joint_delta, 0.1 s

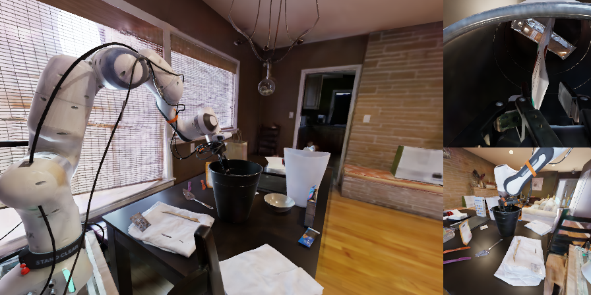R joints -16 18 20 -111 -37 132 64, 650 -35 235, 18 -34 -92, 61 77 -16, 39. Camera 8 -625 549, 69 69 -20, 71 -70 3

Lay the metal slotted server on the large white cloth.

R500438530525569420460499
